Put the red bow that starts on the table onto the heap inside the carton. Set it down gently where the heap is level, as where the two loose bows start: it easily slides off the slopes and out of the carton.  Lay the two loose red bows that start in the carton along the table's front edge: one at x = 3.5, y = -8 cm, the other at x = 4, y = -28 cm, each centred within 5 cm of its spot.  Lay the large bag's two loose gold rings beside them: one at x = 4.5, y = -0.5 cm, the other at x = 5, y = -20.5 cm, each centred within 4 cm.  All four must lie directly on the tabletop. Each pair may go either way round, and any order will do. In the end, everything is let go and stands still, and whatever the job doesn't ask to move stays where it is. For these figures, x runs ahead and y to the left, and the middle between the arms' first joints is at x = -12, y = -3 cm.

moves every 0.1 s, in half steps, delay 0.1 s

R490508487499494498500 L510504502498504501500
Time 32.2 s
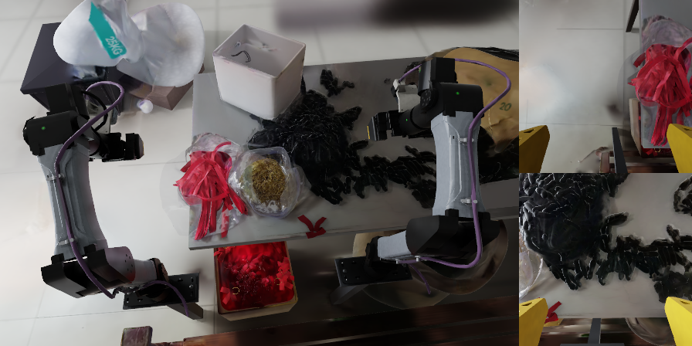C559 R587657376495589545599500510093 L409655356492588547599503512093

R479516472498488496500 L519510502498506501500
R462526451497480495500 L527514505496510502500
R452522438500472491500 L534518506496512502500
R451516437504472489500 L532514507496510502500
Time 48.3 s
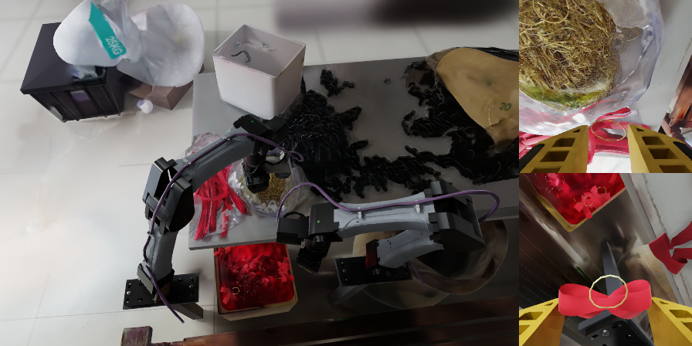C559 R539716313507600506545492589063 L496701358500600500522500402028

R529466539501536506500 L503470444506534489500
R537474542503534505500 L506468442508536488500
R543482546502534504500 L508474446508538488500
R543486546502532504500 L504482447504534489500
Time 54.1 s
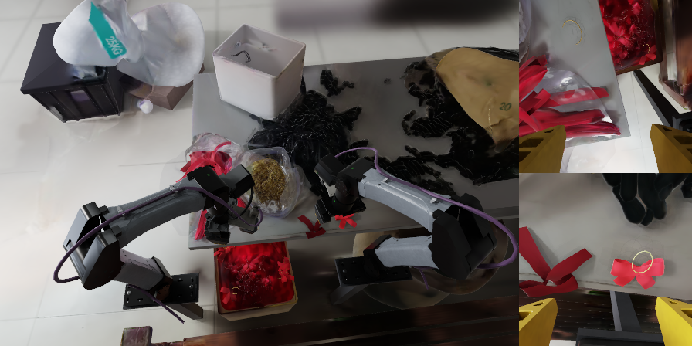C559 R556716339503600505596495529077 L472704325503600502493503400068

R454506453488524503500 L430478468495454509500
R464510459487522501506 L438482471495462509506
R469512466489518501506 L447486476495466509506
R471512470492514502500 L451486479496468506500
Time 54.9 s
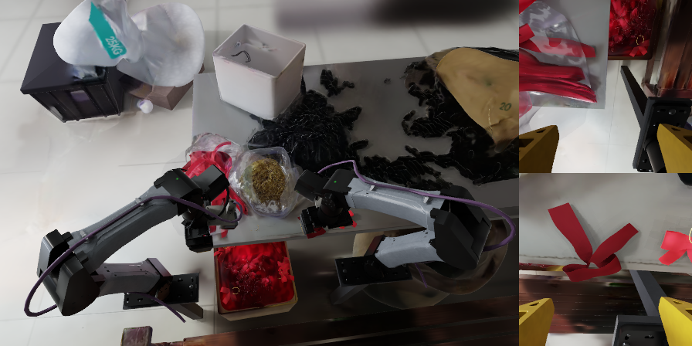C559 R547716331502600502598498519083 L461700321502600502518501402077

R484524490495504503500 L468492488498482505500
R488528488494504501500 L469492486498482505500
R491528486494502501500 L473492488498484505500
R497526484493502499500 L478494490498486505500
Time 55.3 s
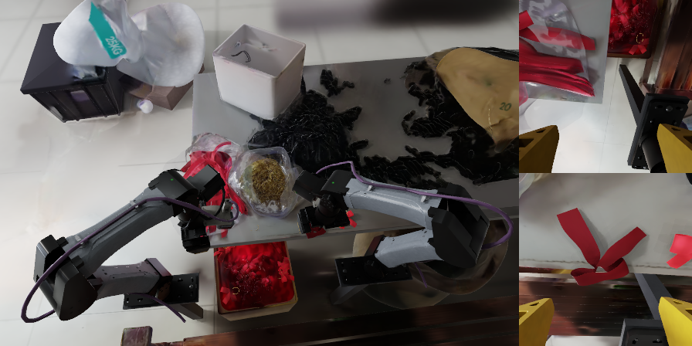C559 R545717332500600503598500517083 L458699320502600501522501402077

R501526482492502497500 L481496491498488505500
R502524481491502495500 L483496492498490505500
R504524480491502495500 L483496492498490505500
R505524482491502495500 L484496494498492505500
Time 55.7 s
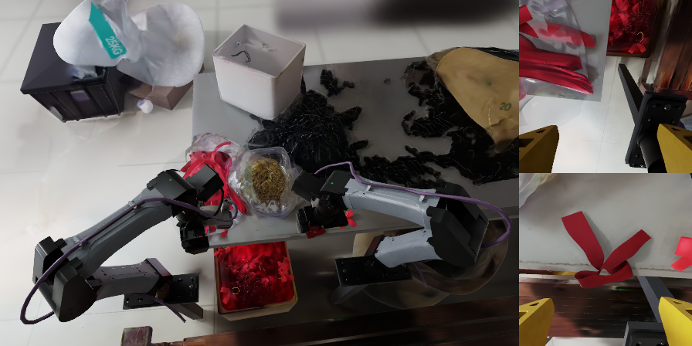C559 R544717332499600503599500517083 L458699319502600501524500403077

R505522482492502497500 L487496495500492504500
R506518484494500496500 L490498498502494504500
R502510490 L494498501
R500504496 L495500503
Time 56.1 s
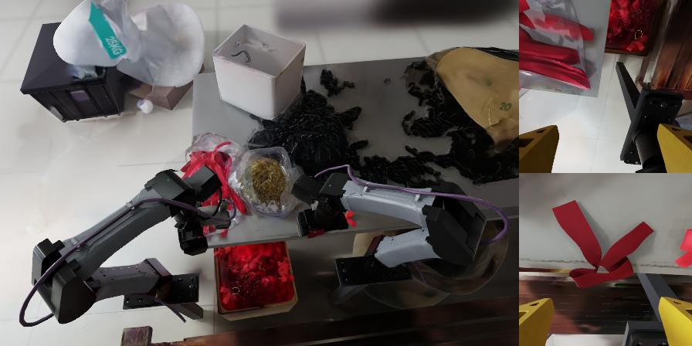C559 R545720330501600500599499517083 L456698318501600500528500404077

L497500503
hold
hold
hold
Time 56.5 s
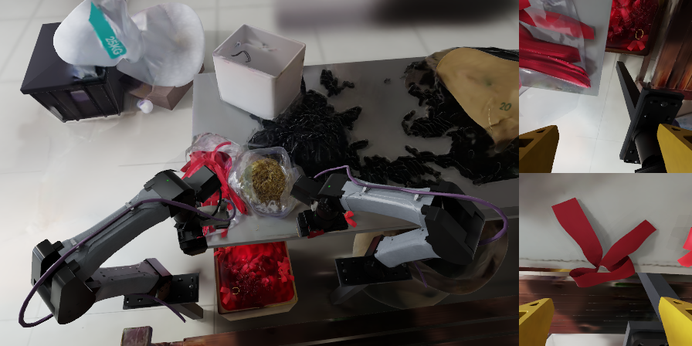C559 R544720330501600500599499517083 L456698318500600500528500404077

hold
hold
R500518504500498500500
R498532510500494500500
R498532510
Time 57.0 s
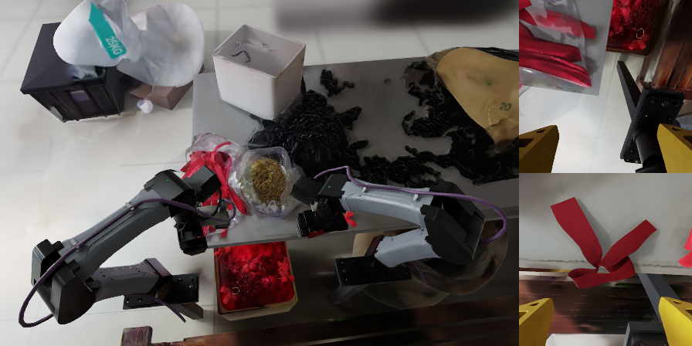C559 R545722330501600499599499517083 L456698319500600501528501404077

R494528511
R491524513502496504500
R493524510
R495518509
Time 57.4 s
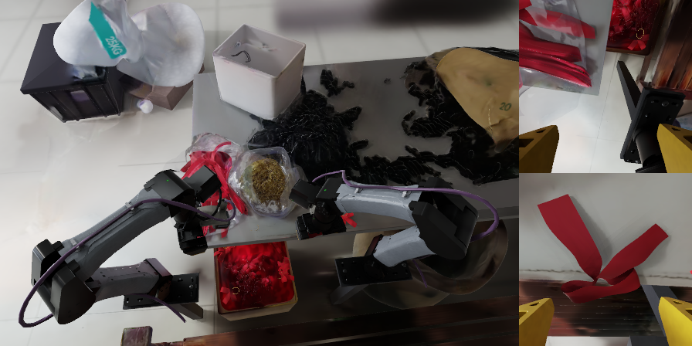C559 R545727330502600499598498519083 L456698319500600501528501404077

R497514508
R496514511
R499518507
R499518507
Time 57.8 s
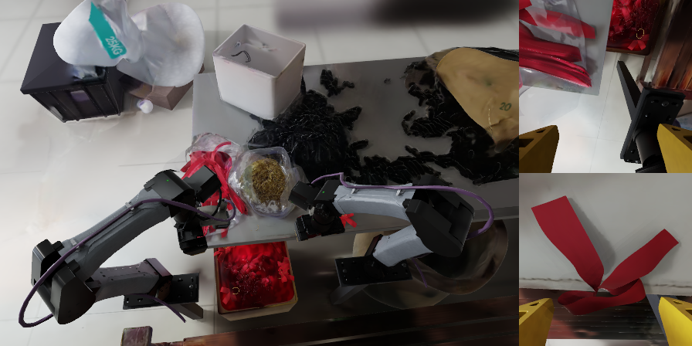C559 R544729330502600499598498519083 L456698319500600501528501404077

R499516507
R497510508
R500506509
R502504508501498502495
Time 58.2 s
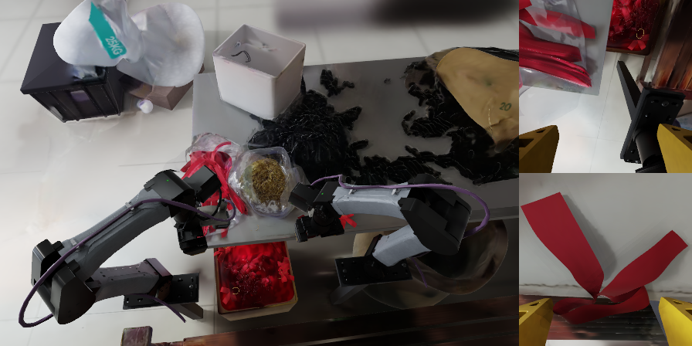C559 R544731330502600498598498519083 L456698319500600501528501404077

R502504508501498502495
R501504506501498502492
R499504507501500502492
R500504509501500502492
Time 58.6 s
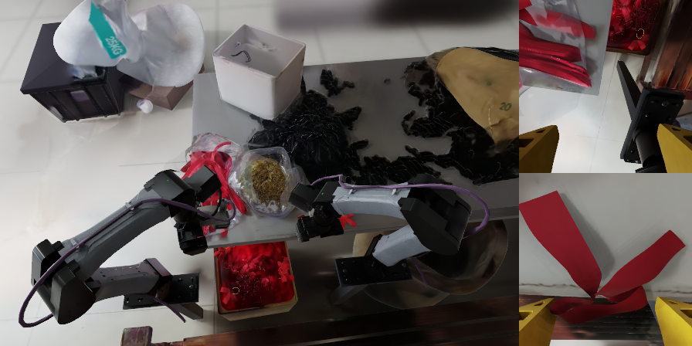C559 R545731330503600498598498520075 L456698319500600501528501404077

R497504508501500502492
R497504508502500504492
R495504509502500504492
R495504509502500504492
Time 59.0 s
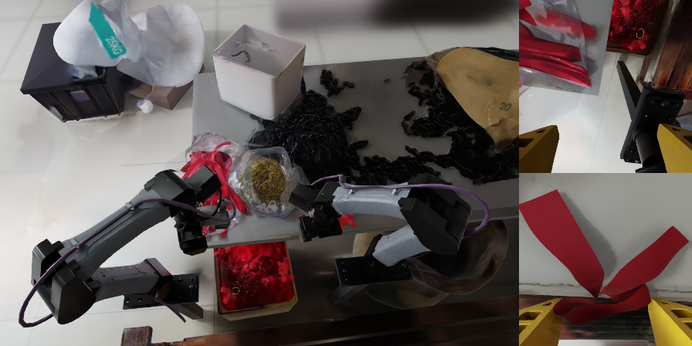C559 R545731330503600498598497520065 L456698319500600501528501404077

R495504509502500504495
R495504509502500504495
R495504509502500504506
R495504509
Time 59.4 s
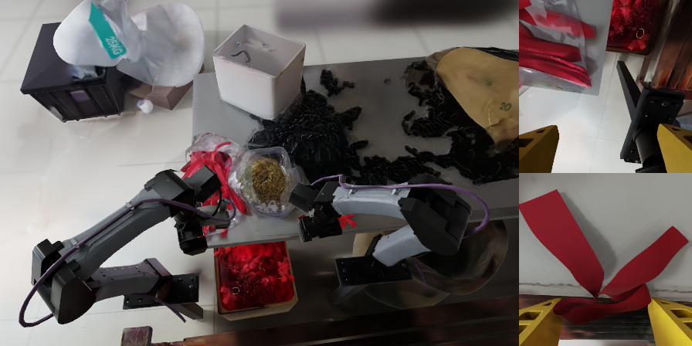C559 R545731330503600498598497520065 L456698319500600501528501404077

R495504509
R495504509
R495504509
R495504509
R495504509
R495504509
R496482506
R498458501
R494436492
R492416482
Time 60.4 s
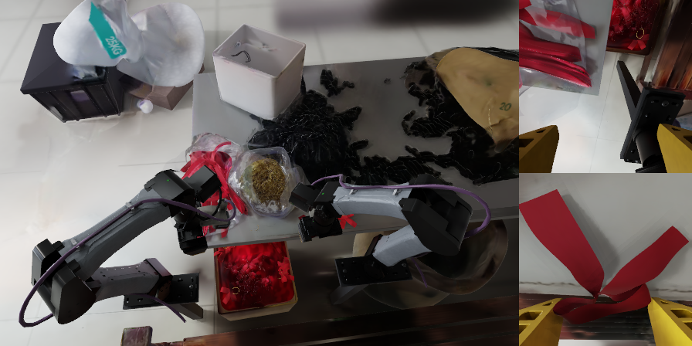C559 R545730330502600499598498520065 L456698319500600501528501404077

R481422458501488502500
R476440434498476496500
R486462440497480493500
R482470442497482495500
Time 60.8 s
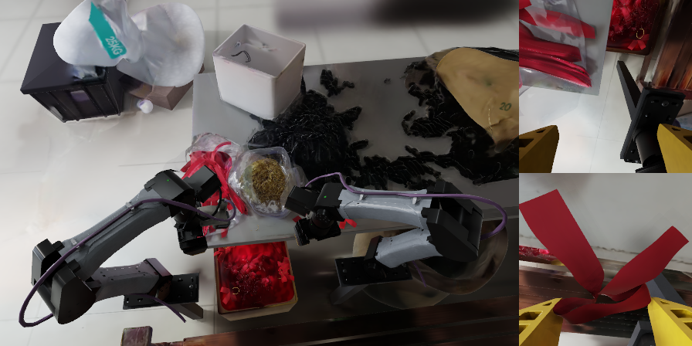C559 R540721322499600500595501532065 L456698319500600501528501404077

R472474440500482496500
R462476432500476496500
R458490433500472496500
R460504437500472496500
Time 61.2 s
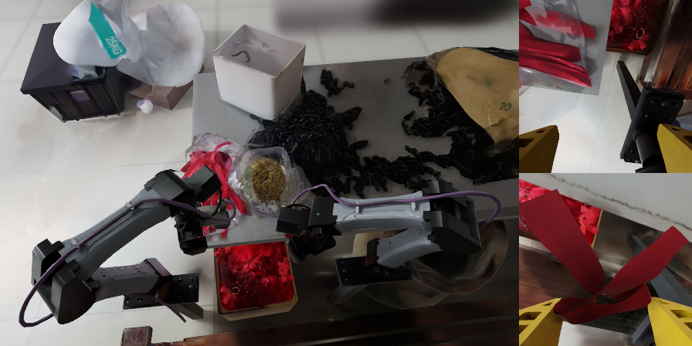C559 R535720313500600499590500544065 L456698319500600501528501404077

R467504451501476497500
R459520459502472504500
R451534465501468506500
R458528475501474506500
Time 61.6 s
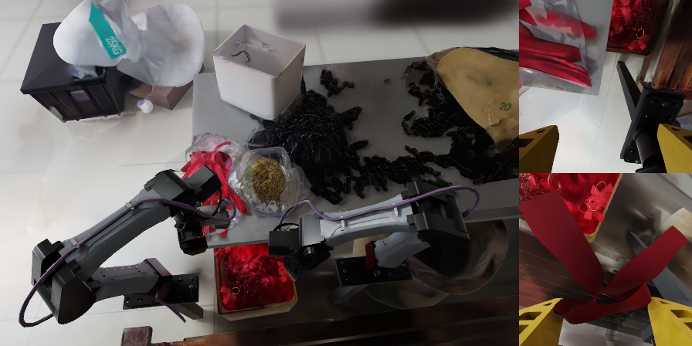C559 R532724304505600499582496558065 L456698319500600501528501404077

R464542484501470506500
R468556488501466506500
R475560489500464504500
R481572493502462504500
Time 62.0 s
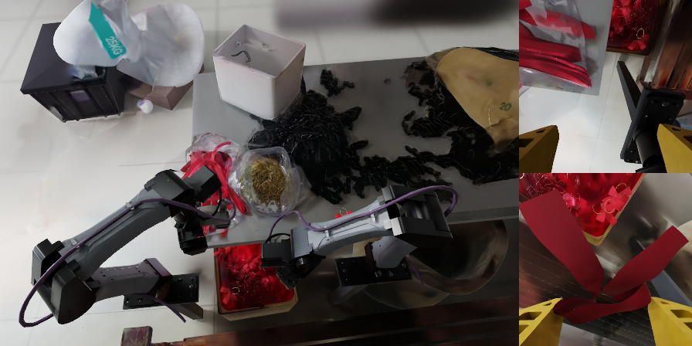C559 R528732301504600500573497568065 L456698319500600501528501404077

R477572497501462506500
R477578497501460506500
R477584497501458506500
R475584498502456508500
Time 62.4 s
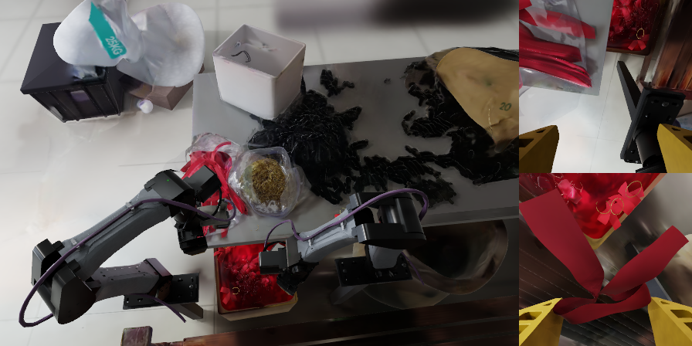C559 R528746301507600500560496580065 L456698319500600501528501404077

R473574499500458509500
R473576499500458509500
R473578499501460511500
R478582501502460508500
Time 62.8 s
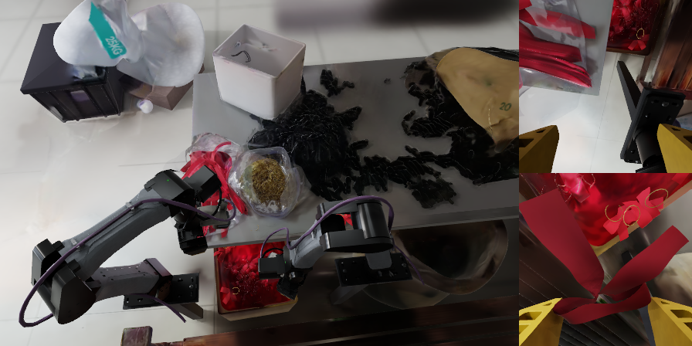C559 R527758301506600500547497588065 L456698319500600501528501404077

R483580501502460508500
R480574500502462508500
R478550499502470508500
R478540499502478508500
